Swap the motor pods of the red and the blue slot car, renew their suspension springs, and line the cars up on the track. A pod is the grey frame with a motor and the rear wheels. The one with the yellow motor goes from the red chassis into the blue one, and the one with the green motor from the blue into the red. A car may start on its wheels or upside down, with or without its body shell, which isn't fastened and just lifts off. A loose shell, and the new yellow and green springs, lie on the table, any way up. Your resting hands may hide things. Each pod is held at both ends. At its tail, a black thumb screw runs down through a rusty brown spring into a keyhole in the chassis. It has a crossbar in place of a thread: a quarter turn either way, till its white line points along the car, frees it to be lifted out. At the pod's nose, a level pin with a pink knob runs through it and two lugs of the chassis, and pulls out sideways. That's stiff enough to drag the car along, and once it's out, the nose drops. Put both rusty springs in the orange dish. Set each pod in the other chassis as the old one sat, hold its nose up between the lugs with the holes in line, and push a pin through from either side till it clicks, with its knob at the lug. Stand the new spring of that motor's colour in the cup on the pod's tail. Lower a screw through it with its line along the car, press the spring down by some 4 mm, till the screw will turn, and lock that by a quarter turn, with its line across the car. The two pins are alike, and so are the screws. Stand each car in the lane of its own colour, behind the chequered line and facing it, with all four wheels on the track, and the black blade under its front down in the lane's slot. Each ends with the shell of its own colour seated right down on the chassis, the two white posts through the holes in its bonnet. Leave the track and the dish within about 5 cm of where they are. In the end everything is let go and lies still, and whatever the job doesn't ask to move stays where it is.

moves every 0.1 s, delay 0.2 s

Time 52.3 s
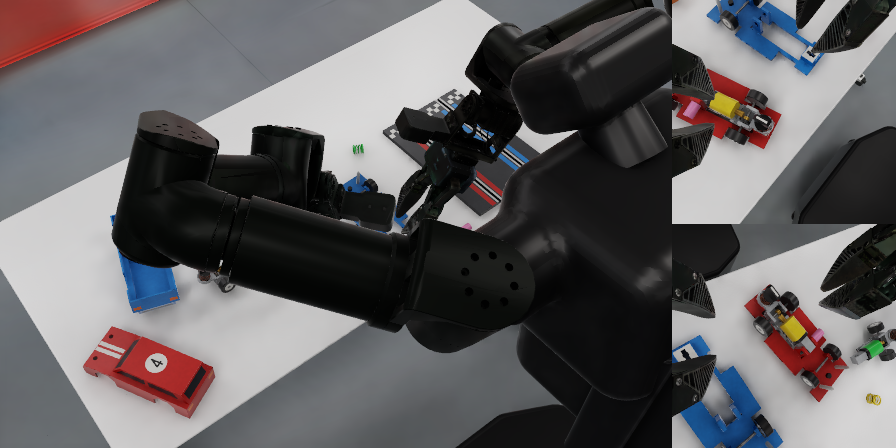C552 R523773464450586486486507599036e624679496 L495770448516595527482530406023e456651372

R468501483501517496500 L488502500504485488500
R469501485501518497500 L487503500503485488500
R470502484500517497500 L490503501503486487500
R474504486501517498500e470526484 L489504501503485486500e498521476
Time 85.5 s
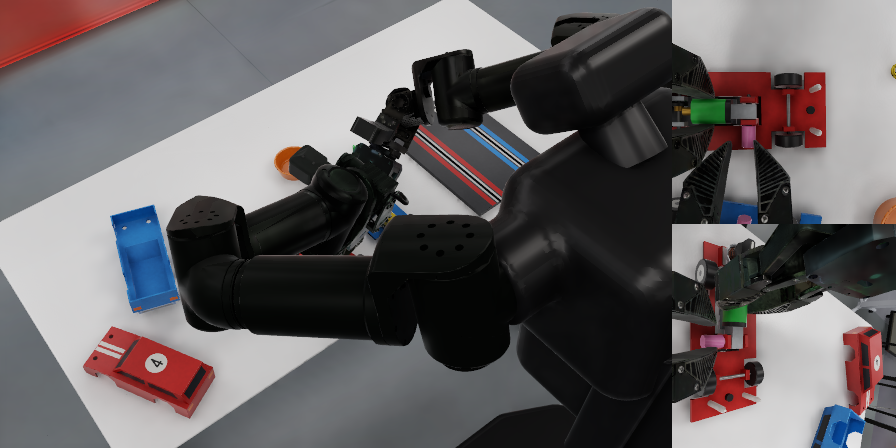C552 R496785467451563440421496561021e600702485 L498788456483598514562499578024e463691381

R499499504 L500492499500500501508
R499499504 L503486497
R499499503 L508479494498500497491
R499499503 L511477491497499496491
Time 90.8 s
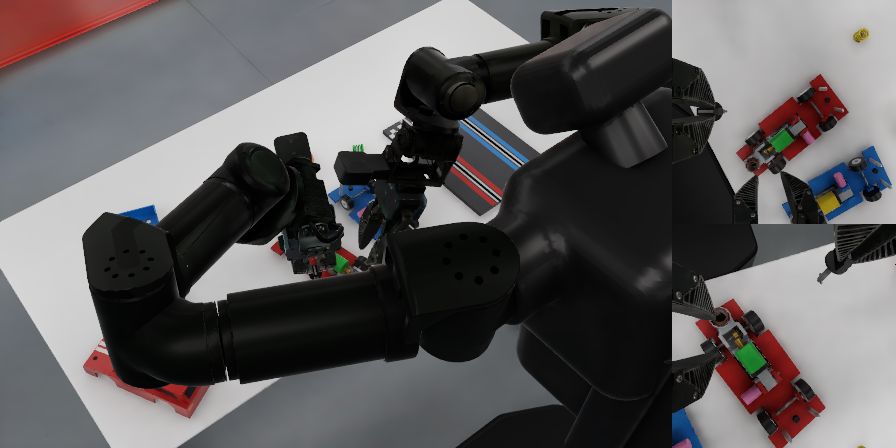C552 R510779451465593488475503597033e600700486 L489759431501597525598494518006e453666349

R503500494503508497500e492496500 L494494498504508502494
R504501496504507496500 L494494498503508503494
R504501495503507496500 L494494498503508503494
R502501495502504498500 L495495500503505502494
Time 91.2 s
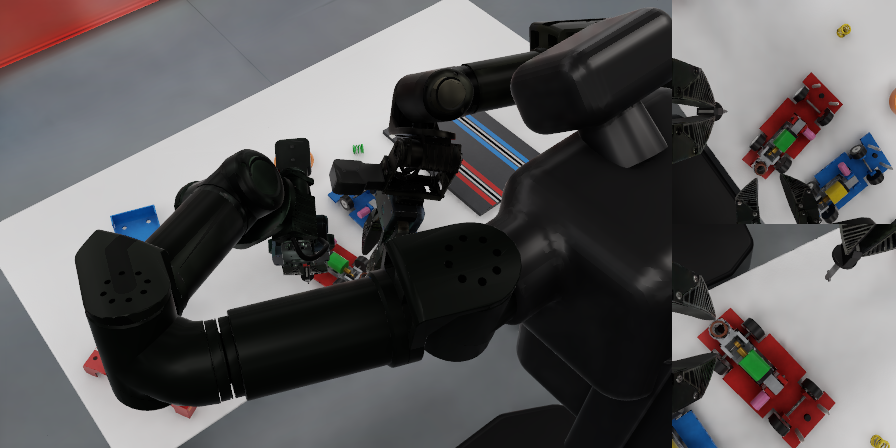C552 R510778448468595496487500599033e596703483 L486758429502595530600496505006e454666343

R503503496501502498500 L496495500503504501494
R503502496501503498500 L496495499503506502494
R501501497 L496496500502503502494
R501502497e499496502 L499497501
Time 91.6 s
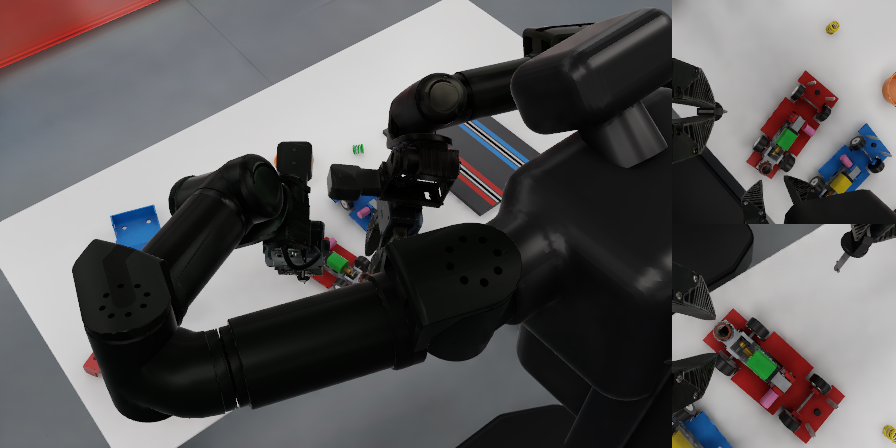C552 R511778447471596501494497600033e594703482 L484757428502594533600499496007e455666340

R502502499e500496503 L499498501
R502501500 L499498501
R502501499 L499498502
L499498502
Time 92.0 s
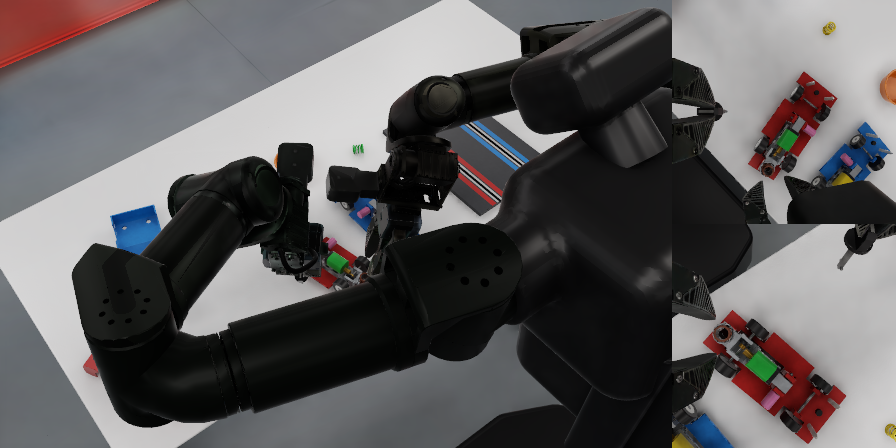C552 R511778447472596501495497600033e593703482 L484756428502594534600500495007e455666339

L499498501
L500499501
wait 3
R498507500500501501500
R496512499
R498511498499501500500
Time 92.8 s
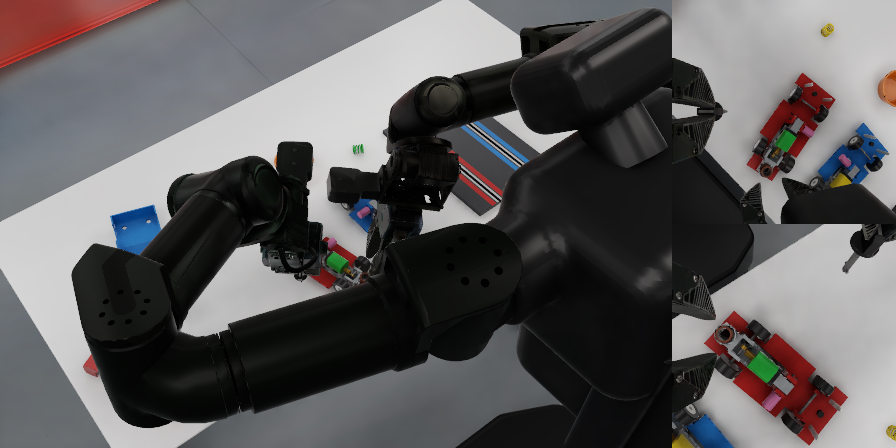C552 R511779447471596501495497600033e594703482 L484756428502594535600500495007e455665339

R497509499
R496508500
R497507499
R497507499
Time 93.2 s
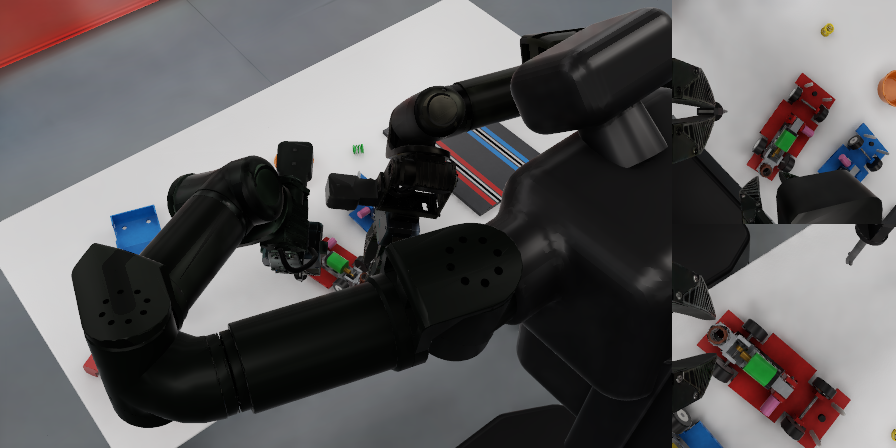C552 R510783446471596501496498600033e594705481 L484756428502594535600500495007e455665339

R497508500500501500500
R498505500
R499503499
R498502499
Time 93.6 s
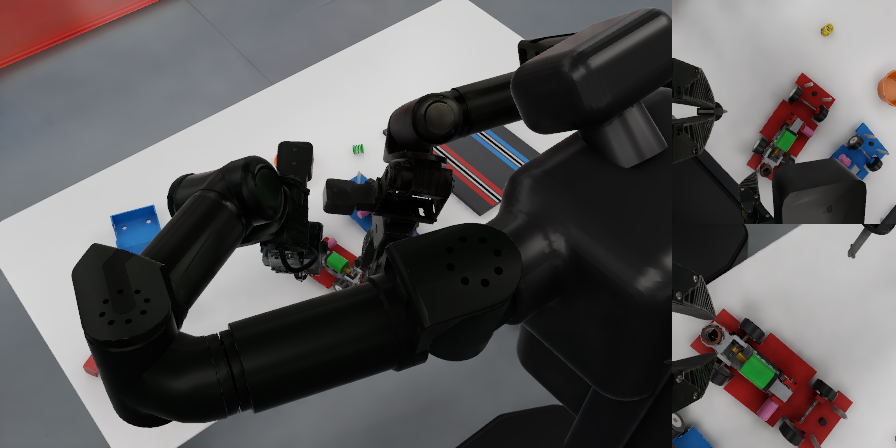C552 R509786446471596501497498600033e593706480 L484756428502594535600500495007e455665339

R499502500
hold
R499500500500500501478
R499501500500500501478
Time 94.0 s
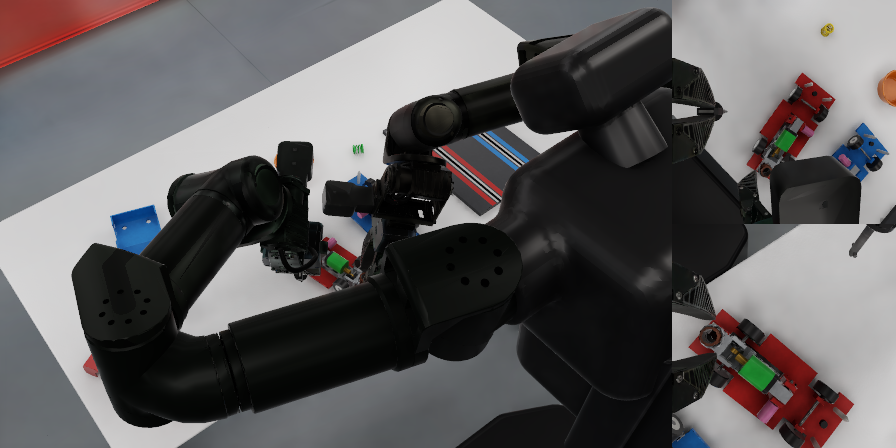C552 R509786446471596501497498600033e593706480 L484756428502594535600500495007e455665339

R500500500500500500483
R500500501500500500493
R499500501500500500493
R499500501500500500493
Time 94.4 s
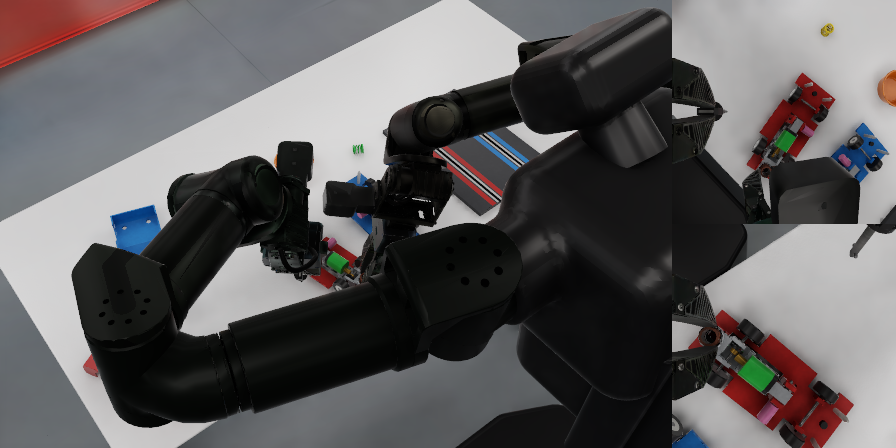C552 R509786446471596501497498600018e593706480 L484756428502594535600500495007e455665339

hold
hold
hold
hold
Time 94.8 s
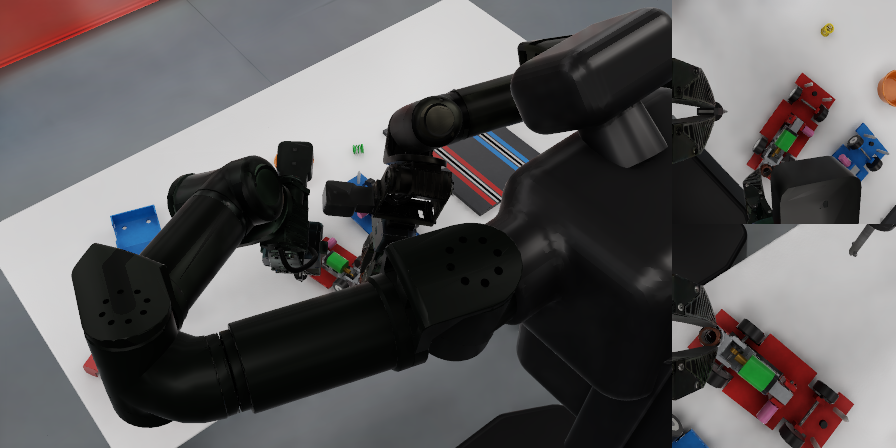C552 R509787446471596501497498600018e593706480 L484756428502594535600500495007e455665339

R500491500
R500483500
R493471510500501503490
R489464521500502504490
R485475531501502504490
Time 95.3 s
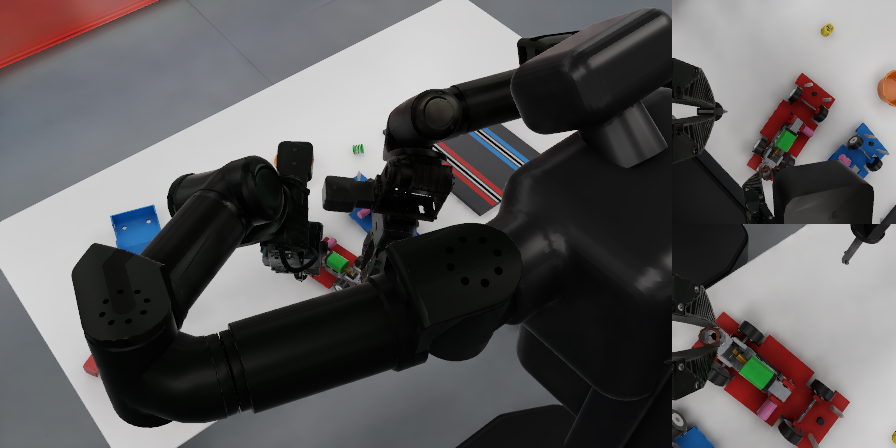C552 R509782446471596501497498600018e593704481 L484756428502594535600500495007e455665339

R483490534501501504490
R485499535501502504490
R490499523501502503490
R490499522500502502490
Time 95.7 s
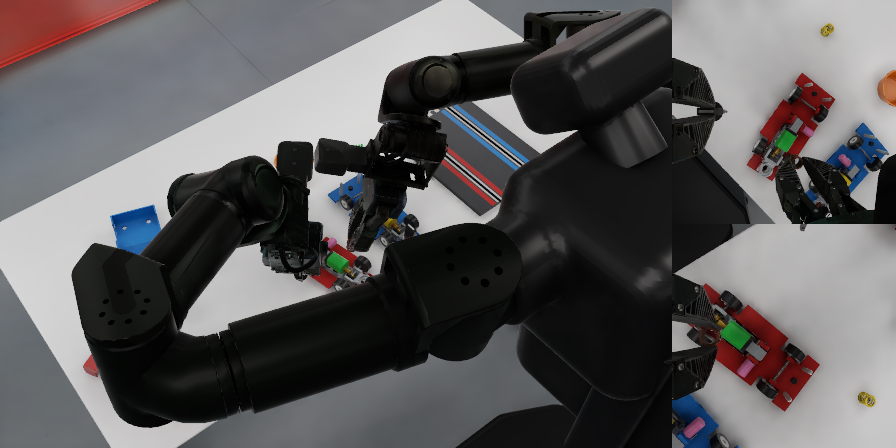C552 R503775457465594501498498600018e593699484 L484756428502594535600500495007e455665339

R486499528500502503490
R484497535501502504490
R490498522
R491499523500502502490
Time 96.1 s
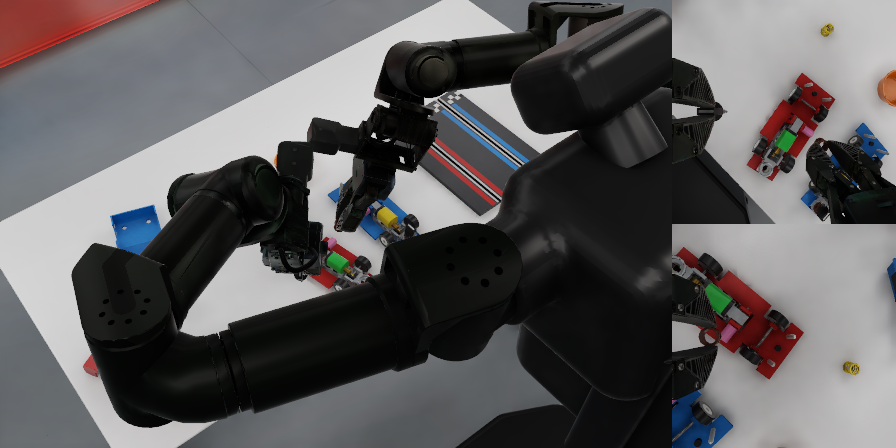C552 R497774468461592502500497600018e593697485 L484756428502594535600500495007e455665339

R487501528500502504490
R484500534501503505490
R492500522501502502490
R492500522501502503490
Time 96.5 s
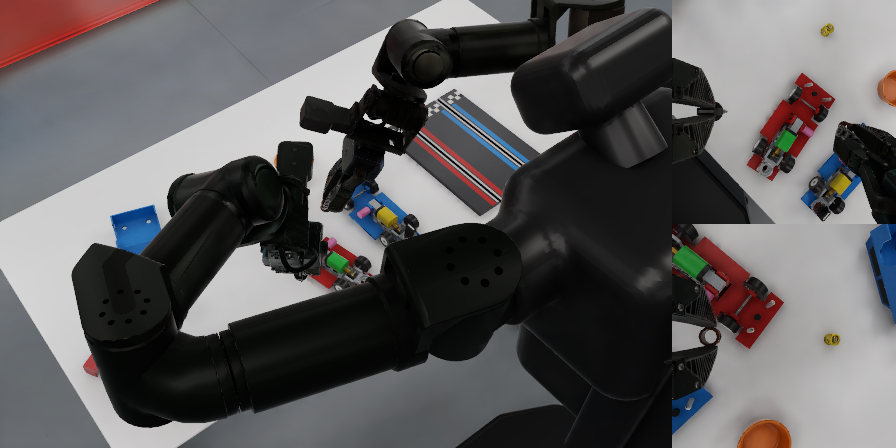C552 R491774479456590503503498600018e593694487 L484756428502594535600500495007e455665339

R486500527500502506490
R486501534500503506490
R493501523500502503490
R492501523500502504490
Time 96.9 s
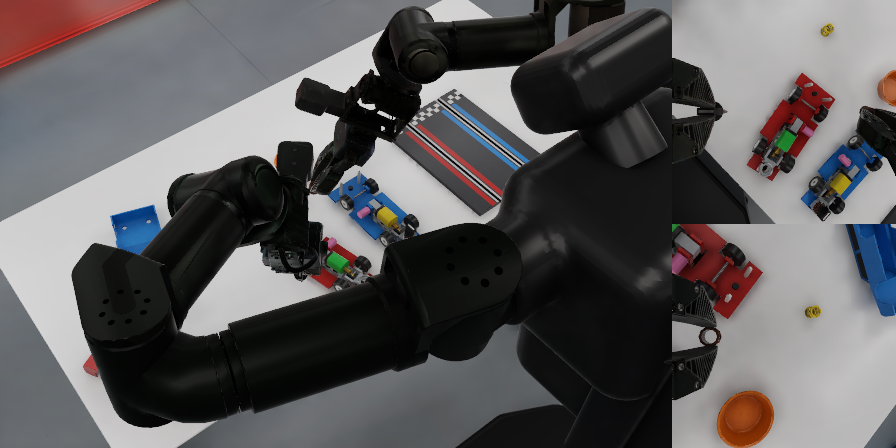C552 R486774489450587505506498600018e593693487 L484756428502594535600500495007e455665339

R486500528500502506490
R486501534501503507490
R491500521501502504490e498505497
R492504520500502504490
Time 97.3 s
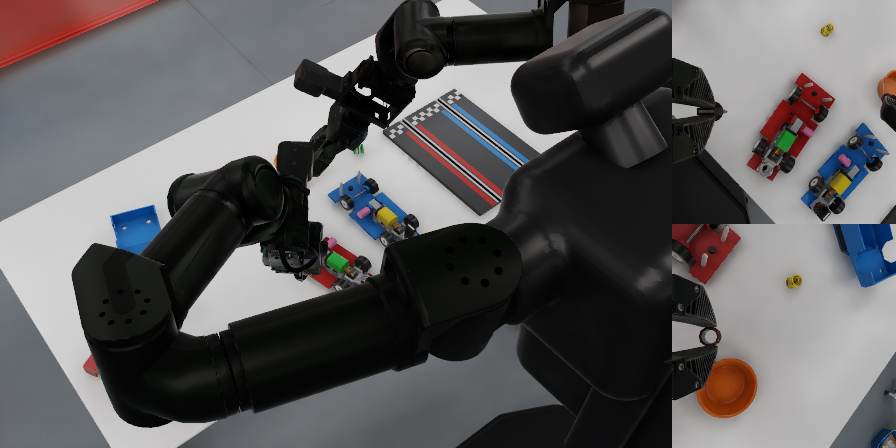C552 R481774500444583506509498600018e592692487 L484756428502594535600500495007e455665339

R484504524498503507490
R486506531499504507490
R493504517500502504490
R498513507
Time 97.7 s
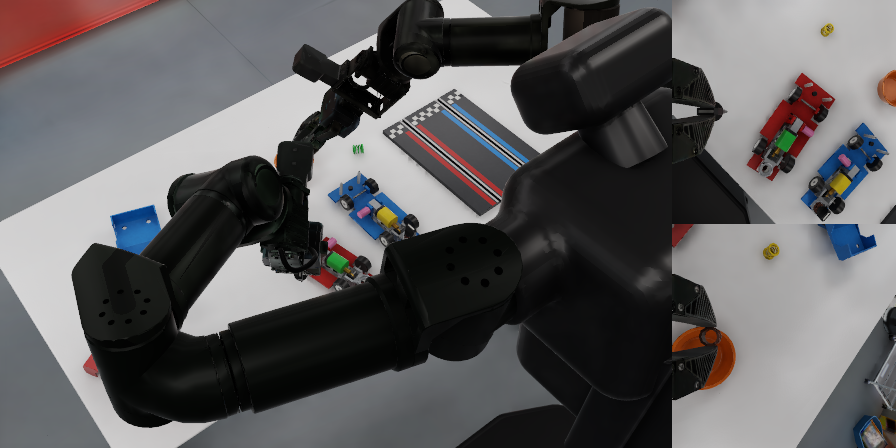C552 R475774511437577508512499599018e591694486 L484756428502594535600500495007e455665339

R496519505500500502490
R498521505
R500518503499501501490
R499511502
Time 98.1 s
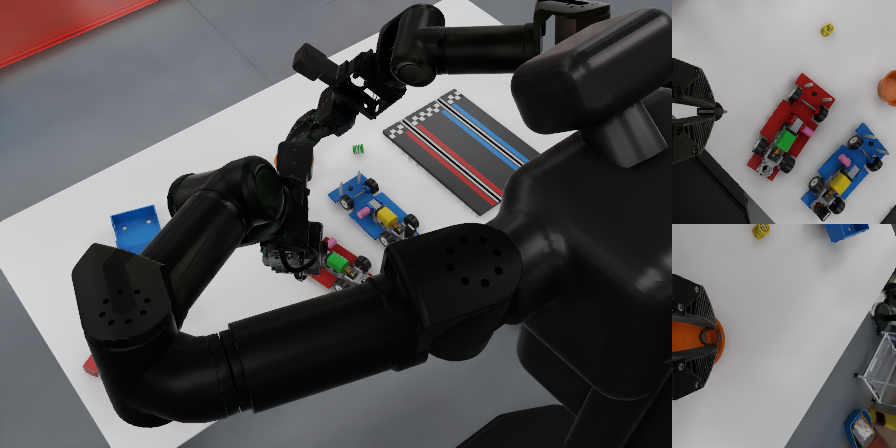C552 R473779515435575509513499599018e588696484 L484756428502594535600500495007e455665339

R500510500
R500509499
R500509498
R500509499
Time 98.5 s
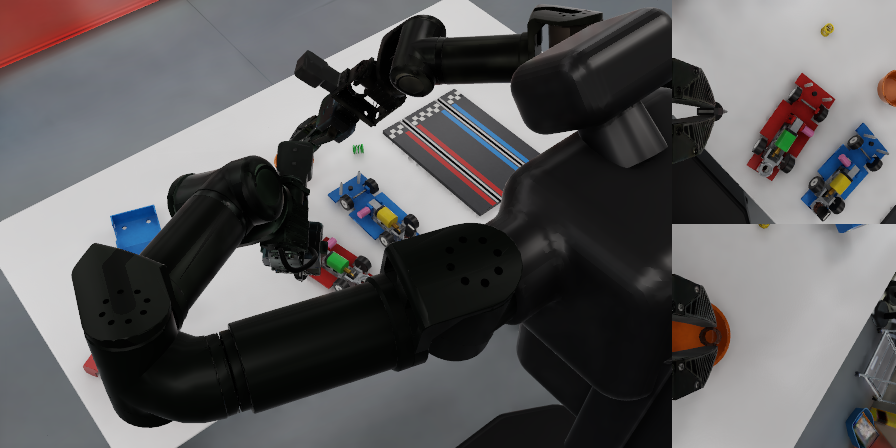C552 R473783517434574509514500599018e586698481 L484756428502594535600500495007e455665339

R500509499
R500509498
R500506498
R500503498
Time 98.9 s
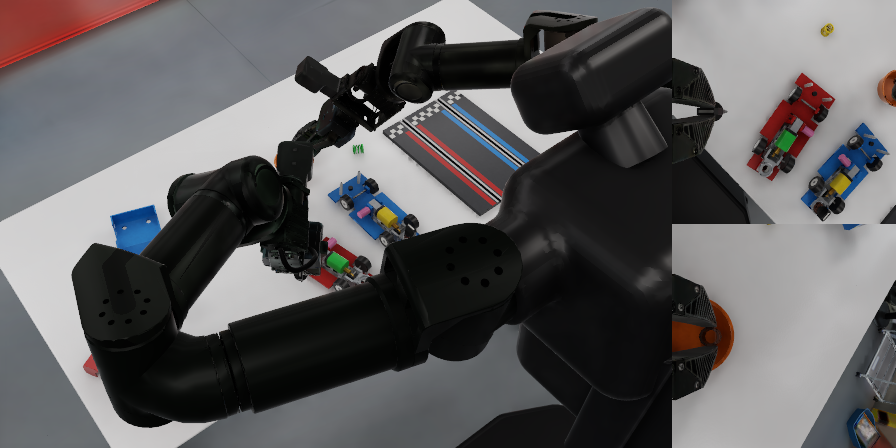C552 R472786517434574509514500599018e585699480 L484756428502594535600500495007e455665339

hold
hold
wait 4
R500500500500500500514
R500500500500500500511
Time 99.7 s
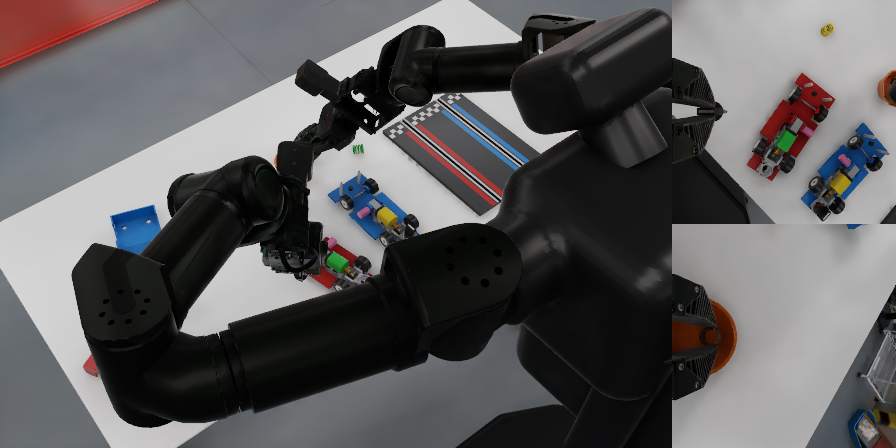C552 R473787516434575509514500599018e584699479 L484756428502594535600500495007e455665339

R500500500500500500508
hold
R500490500
R501480500
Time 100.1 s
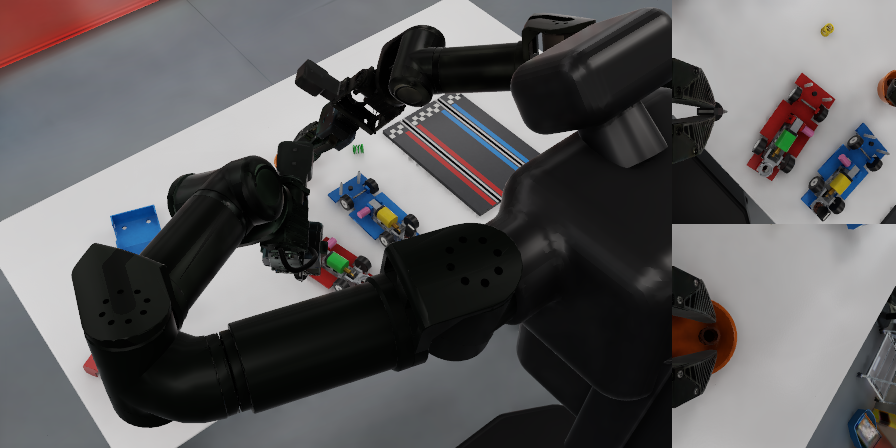C552 R473787516434575509514500599027e585699480 L484756428502594535600500495007e455665339

R514480507501497501507
R527487512501493501507
R527496512500495499505
R526500511500495499500
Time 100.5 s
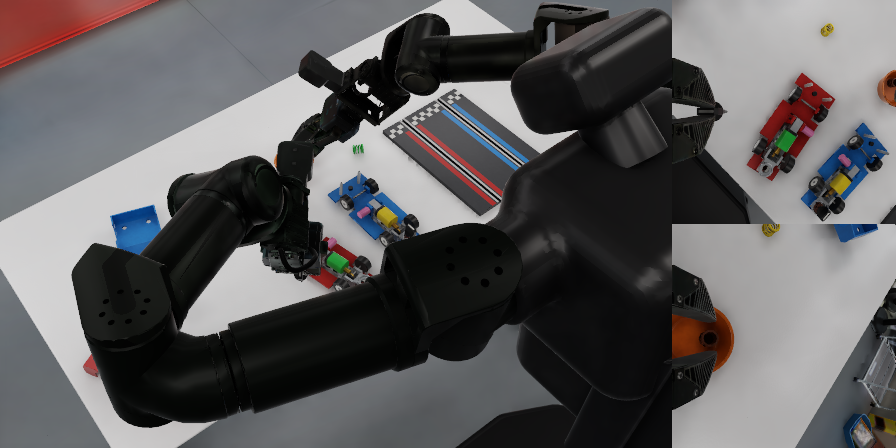C552 R476782516433574506510500600030e590697484 L484756428502594535600500495007e455665339

R529502509500493500500
R538506515501494500500
R525504509501496500500
R524505507500495499500
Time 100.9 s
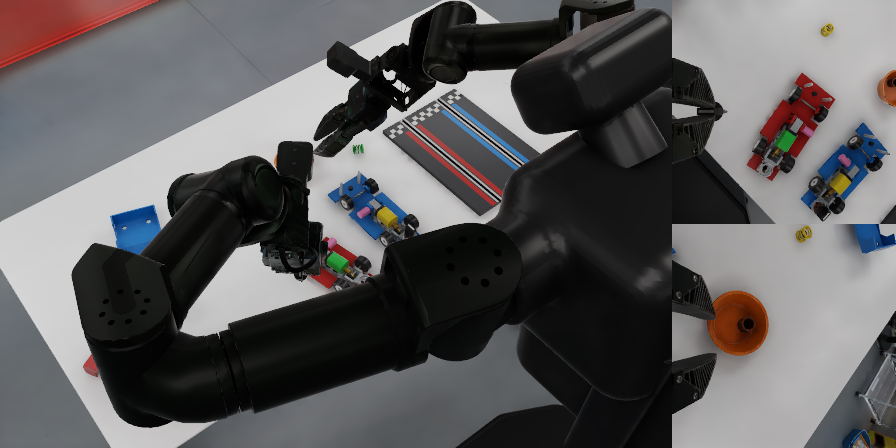C552 R488782520433574500500500600033e600696488 L484756428502594535600500495007e455665339

R527503507500493500500
R534505515501495500500
R525504510500496500500
R520504506500496499500
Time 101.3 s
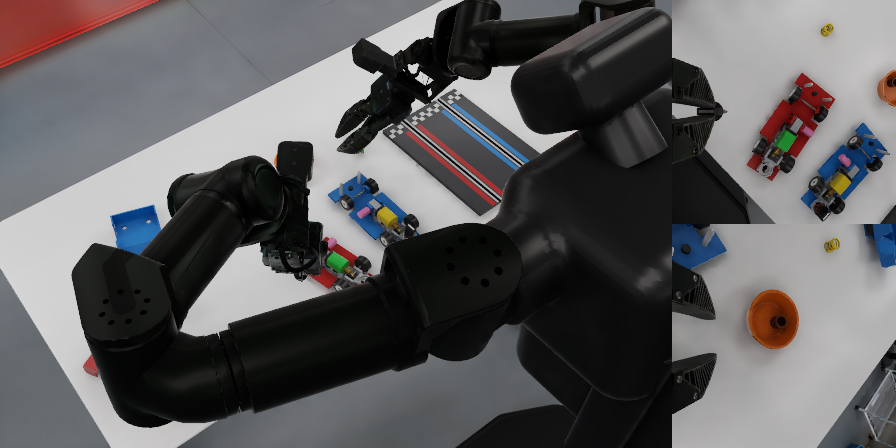C552 R498784524433574494492500600033e608695490 L484756428502594535600500495007e455665339

R517503506500497500500
R517502509500498500500e510504499
R514503507
R509501505500499501500
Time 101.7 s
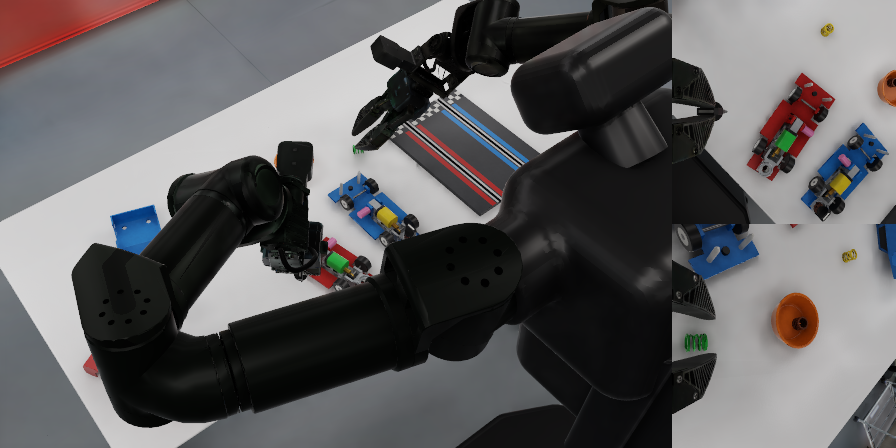C552 R506785526434574490485500599033e612695491 L484756428502594535600500495007e455665339

R508500504
R509501505500499500500
R509501504
R509501505500499499500
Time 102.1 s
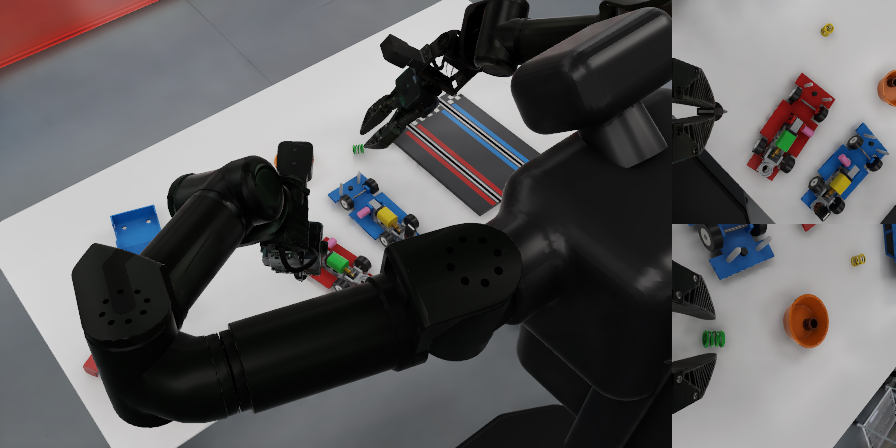C552 R510786527434574488483500598033e615696491 L484756428502594535600500495007e455665339

R507501504
R504500504
R502499503
R501499502
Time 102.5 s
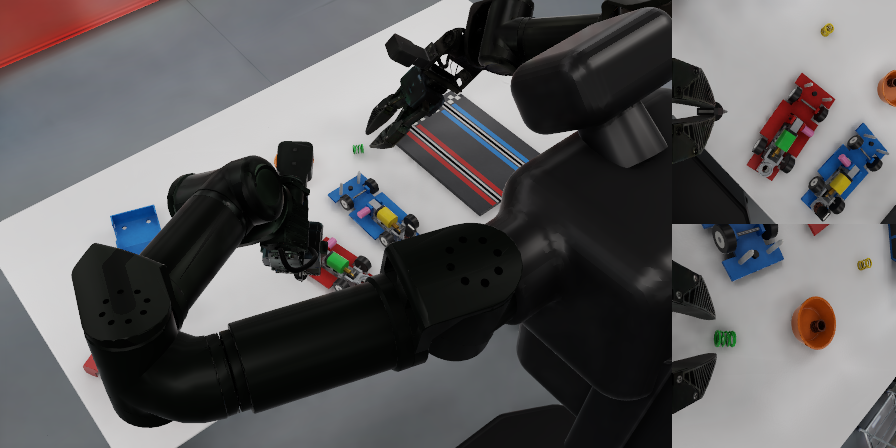C552 R512786528435574487481501598033e615696491 L484756428502594535600500495007e455665339

hold
R501499502
hold
hold
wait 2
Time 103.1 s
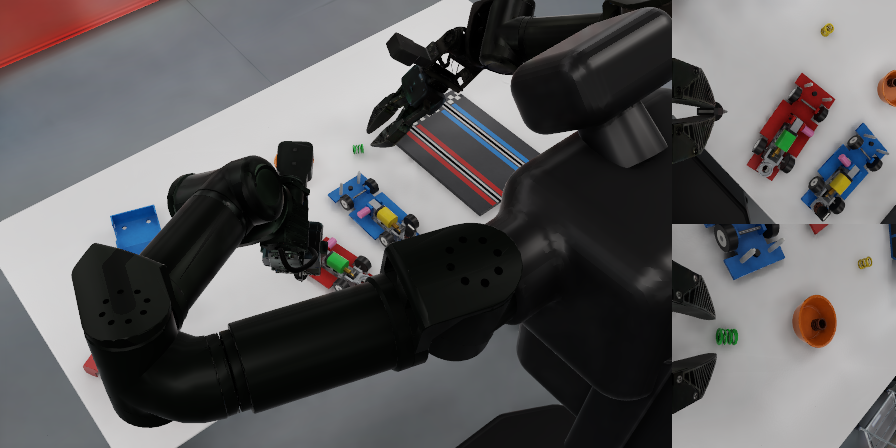C552 R513786528435574487481500598033e615696491 L484756428502594535600500495007e455665339

R494506499500501501500
R489511498500502501500
R486515495
R485514496
R490510498
R495505499
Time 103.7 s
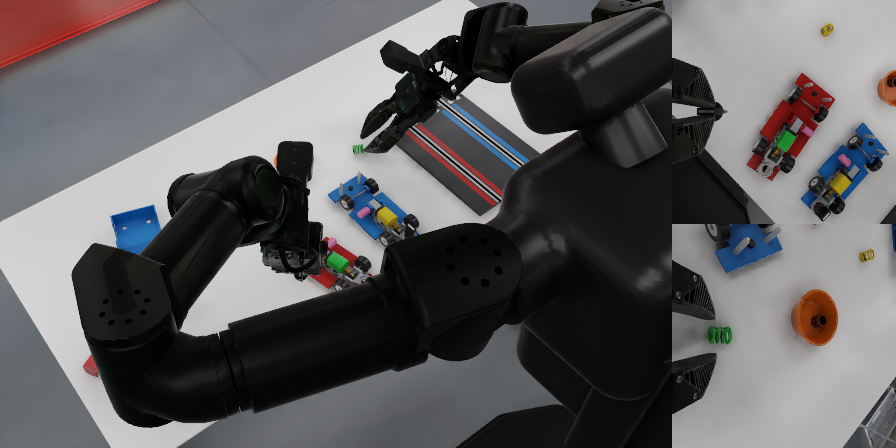C552 R509790528434574489483500599033e611698489 L484756428502594535600500495007e455665339

R499502500
hold
R499500499500501500477
R499500499500501500477
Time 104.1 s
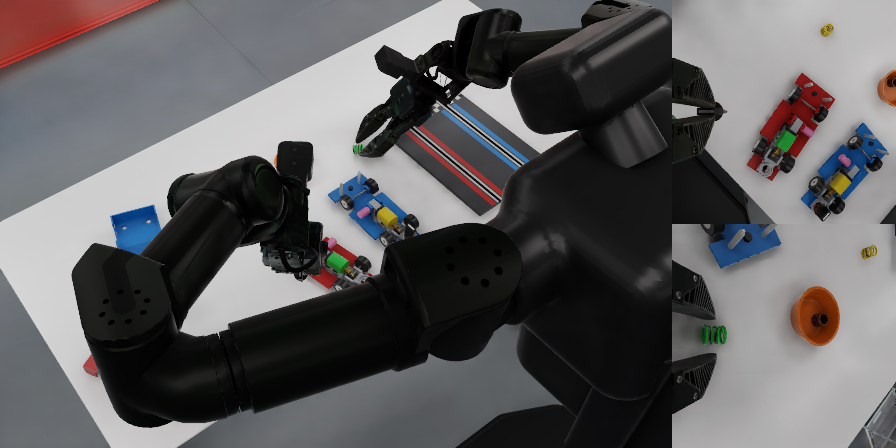C552 R507792528434574489483500599033e608700488 L484756428502594535600500495007e455665339

R499500499500500500483
R500500500500500500492
R500494500500500500492
R499487499500500500492
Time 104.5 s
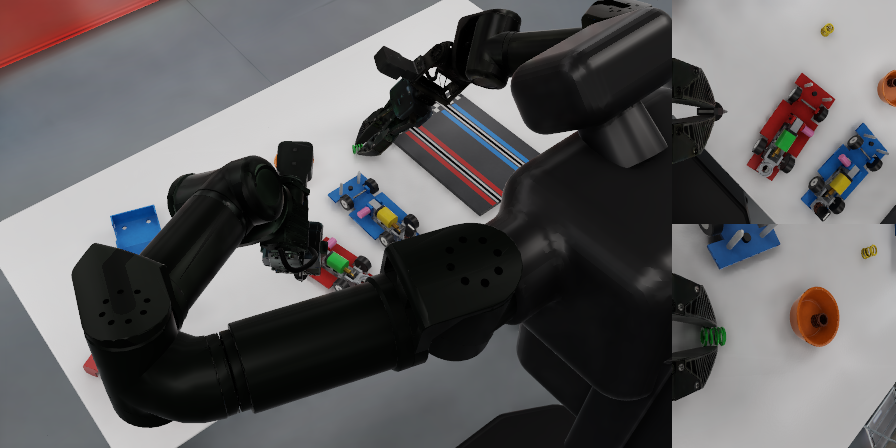C552 R507792527434574489483500599019e608699488 L484756428502594535600500495007e455665339

R498471493505496501490
R498460485510491501490
R499466477512487501490
R500477472513486500490
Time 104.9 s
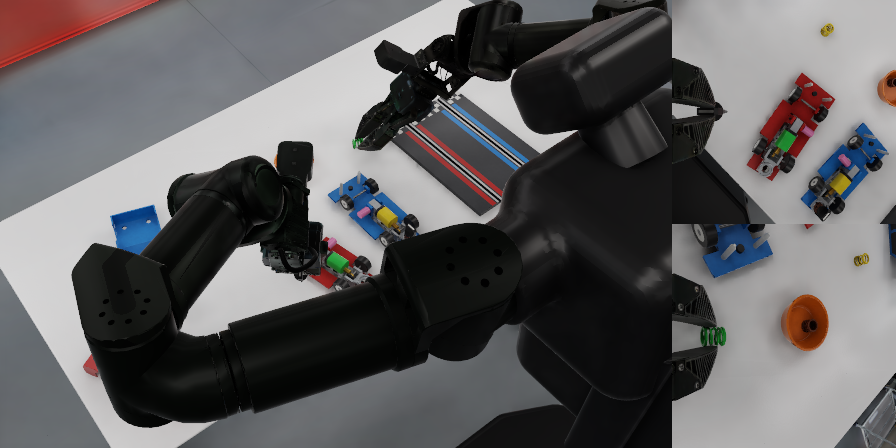C552 R507785525434575490480495598019e613696490 L484756428502594535600500495007e455665339

R501491469513486500490
R500497469513485500490
R501501469513486499490
R500500470513486500490e510501499
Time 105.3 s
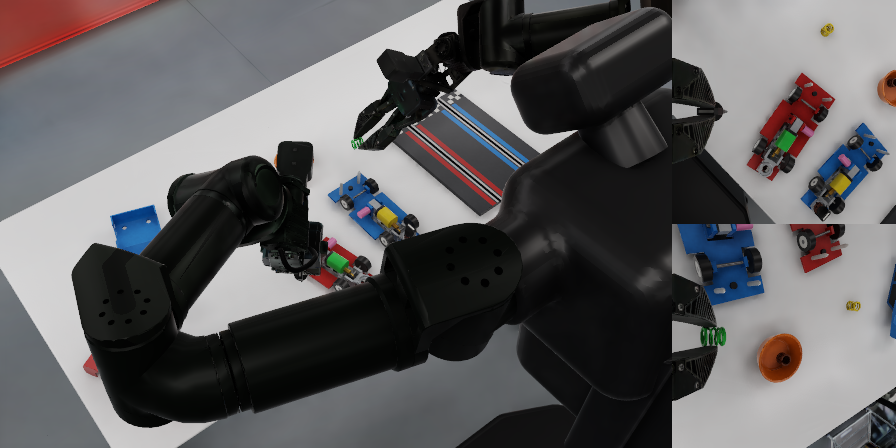C552 R507777515435576492461477589019e622691493 L484756428502594535600500495007e455665339

R501500469513485500490e509502499
R501501469512486500490
R500500469512486500490
R501500470512486499490
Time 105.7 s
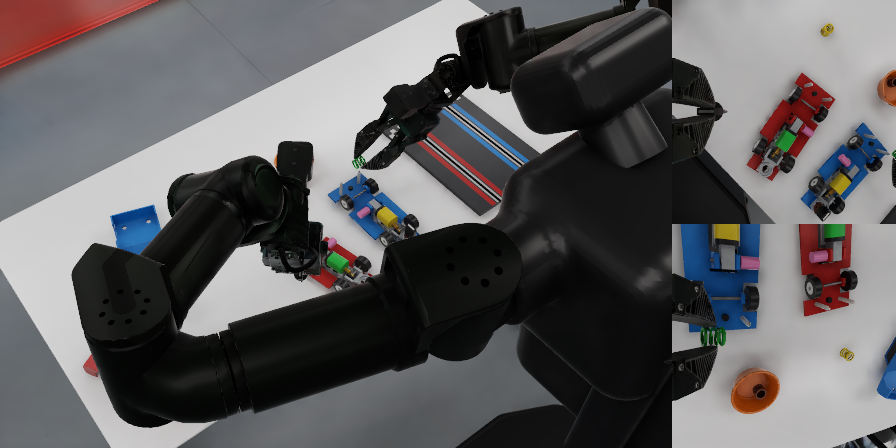C552 R507777503437577493444460573019e625690493 L484756428502594535600500495007e455665339

R501500470513486499490
R500500471513486500490
R500500471512485500490
R500500473512485499490
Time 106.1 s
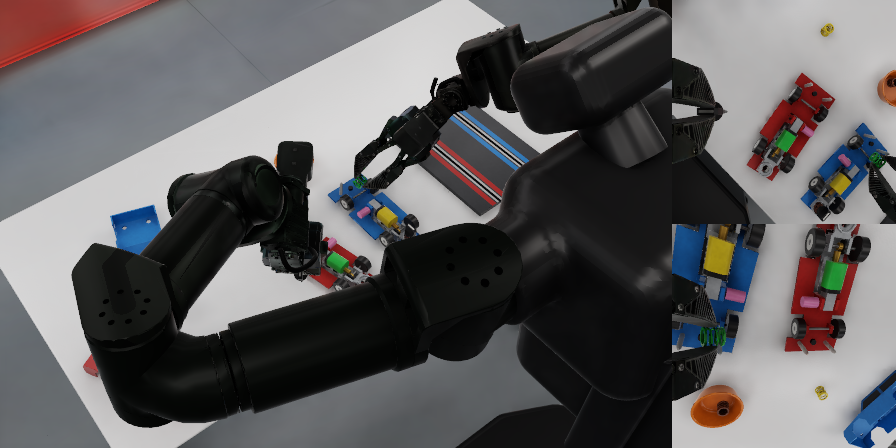C552 R507777492438578496431448551019e625689494 L484756428502594535600500495007e455665339

R500500476512485499490
R500500477512485499490
R501501479512485499490
R500500479512485499490
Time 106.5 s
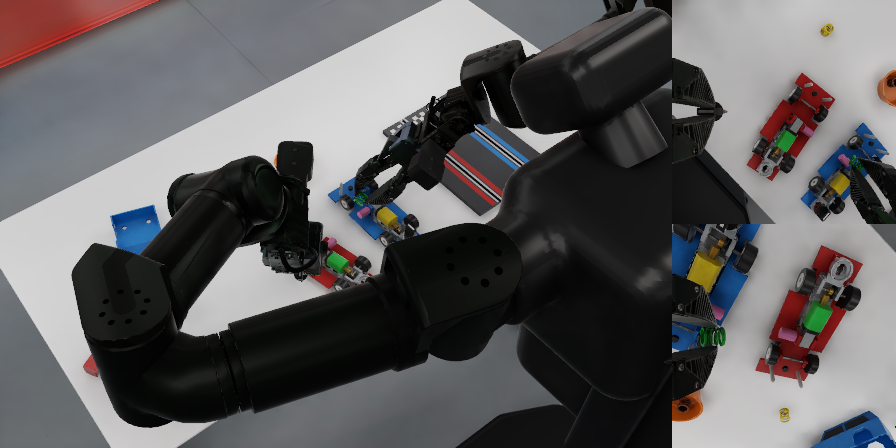C552 R508777483439580497422442524019e623687494 L484756428502594535600500495007e455665339

R500500480512485498490
R500500479512485499490e492499501
R500500480512485499490e492499500
R501501478511486498490
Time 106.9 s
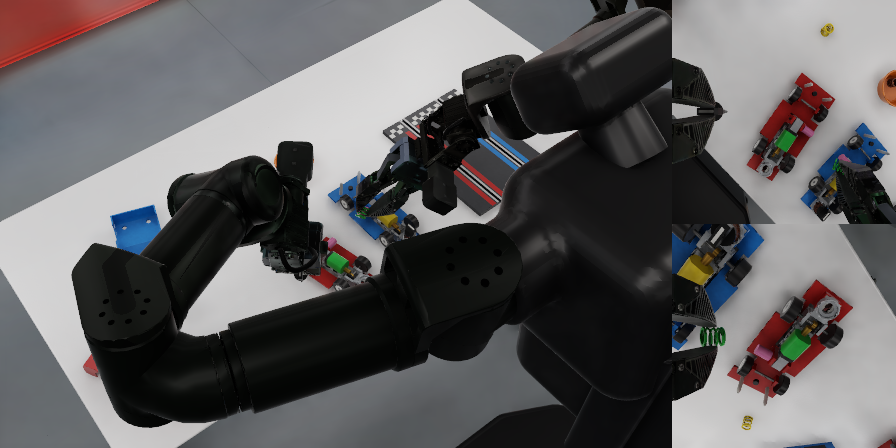C552 R508777475441581499419441496019e620684495 L484756428502594535600500495007e455665339

R500499479511485499490
R500499480511484499490
R501501481512485498490
R500500480512485498490
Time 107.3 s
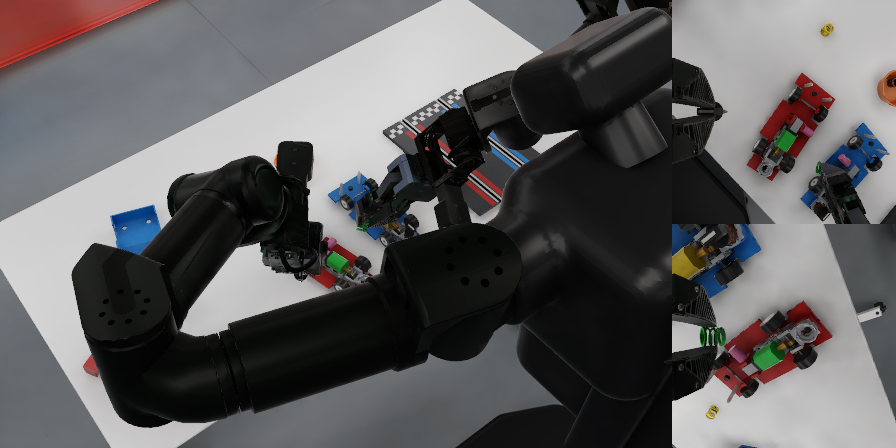C552 R508777468442582501422446469019e616683495 L484756428502594535600500495007e455665339

R500500479511484498490
R500499480511484498490
R500500480512485498490
R500500479511484498490
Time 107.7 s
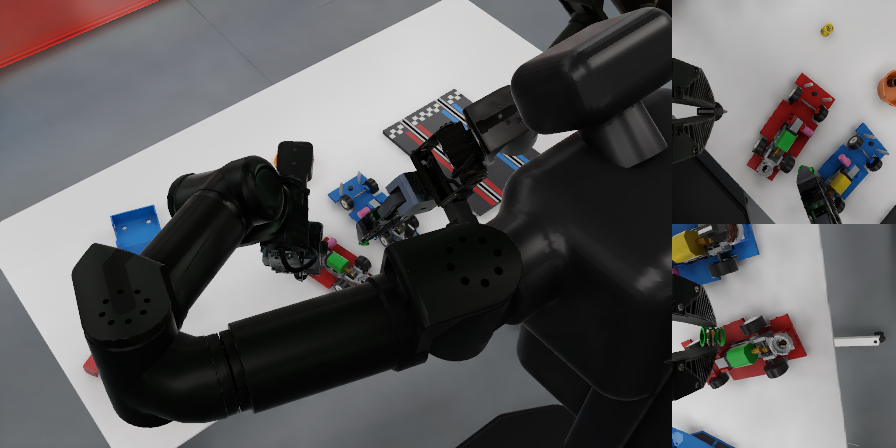C552 R508777461444583503431455443019e609680496 L484756428502594535600500495007e455665339

R500501480511484498490
R500500484512485498490e483495497
R501503484511484497490e483495497
R500504486510484497490
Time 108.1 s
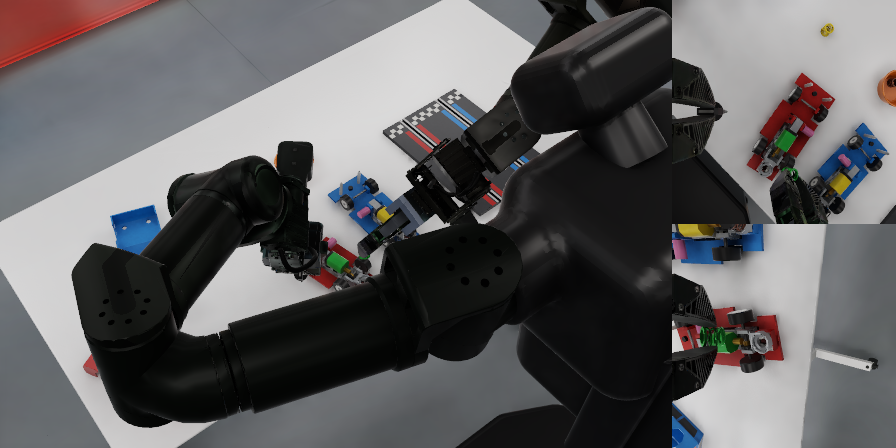C552 R508777454446584506445469422019e601677495 L484756428502594535600500495007e455665339

R499506492511484498490
R499507494510485498490
R500505497506491498490
R499504498506493499490
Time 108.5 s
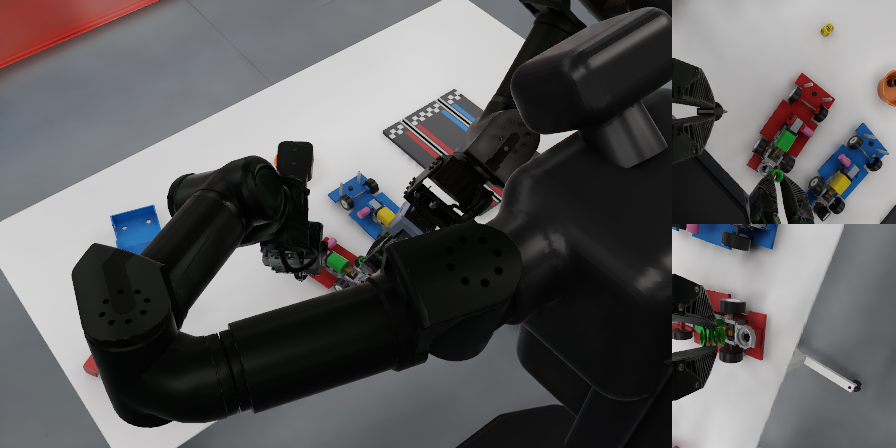C552 R508780449447585506464484408019e594674493 L484756428502594535600500495007e455665339

R500506497507490499490
R501507496507489498490
R500505498507491498490e494502497
R500505497507491498490e496505498
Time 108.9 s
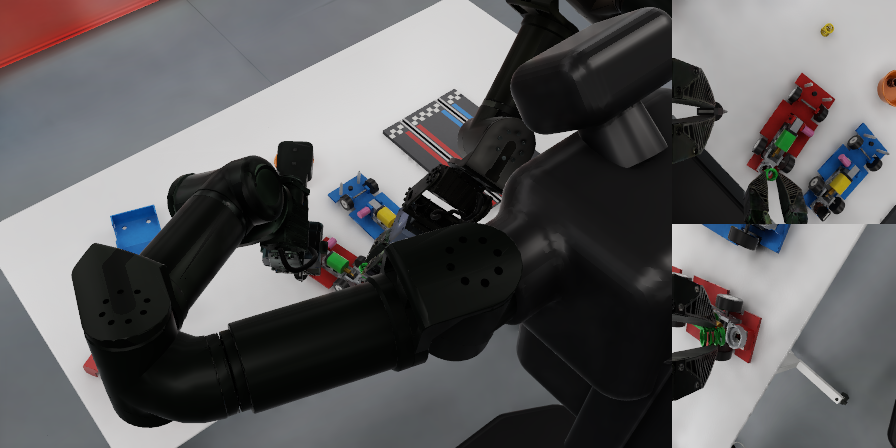C552 R508782447448585507476494403019e589672491 L484756428502594535600500495007e455665339

R499503497503495499490
R498500498
R499499498
R499499498
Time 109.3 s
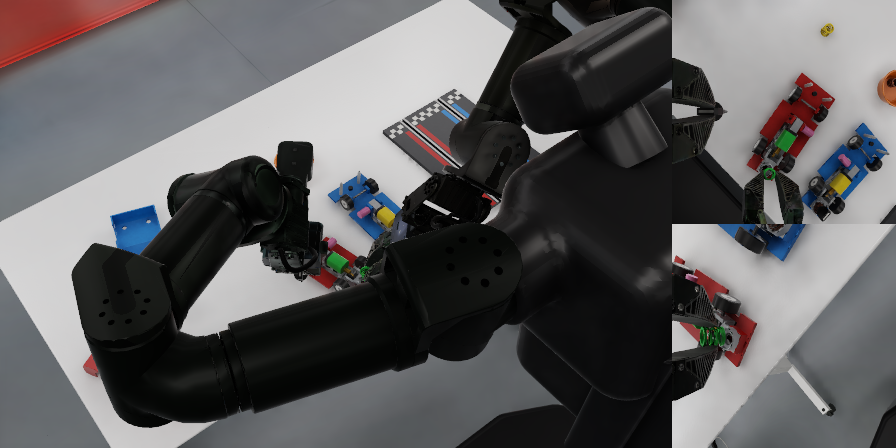C552 R508784447450586509486502401019e587673490 L484756428502594535600500495007e455665339

R499499498
R499499498
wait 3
R500501499
R499502499
R499503499500499501490
R499505500e505510501
R500506501e506511501
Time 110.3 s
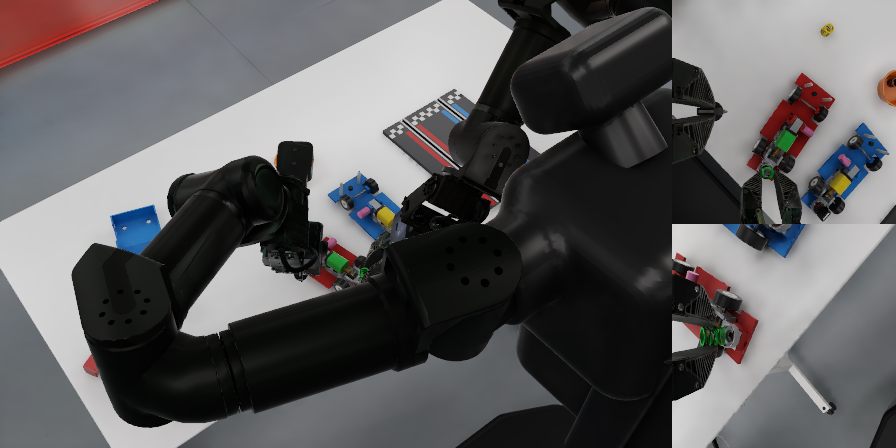C552 R508784446449586508487502401019e586673490 L484756428502594535600500495007e455665339

R499505502
R497502502
R498501502
hold
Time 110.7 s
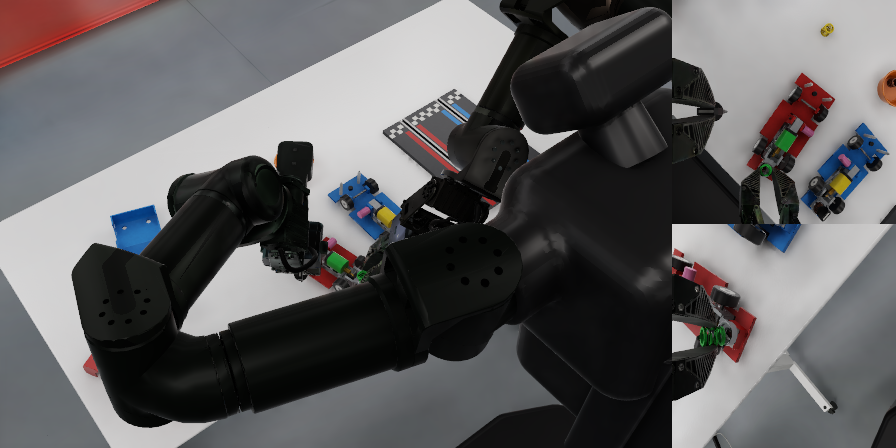C552 R507785446449585508487502401019e588676490 L484756428502594535600500495007e455665339

R499500501e505507501
Re506508501
hold
hold
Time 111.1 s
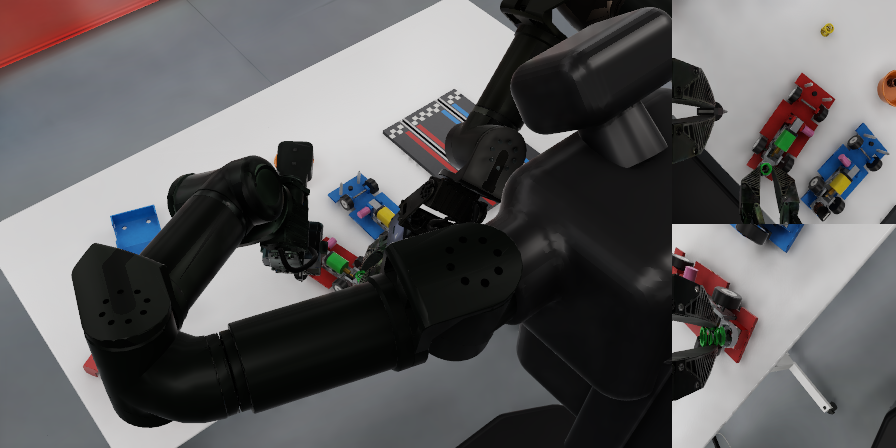C552 R507785446449585508488502401019e588677490 L484756428502594535600500495007e455665339

R501500502
R501500502501500500514
R501500501501500500513
R501500500500500500510
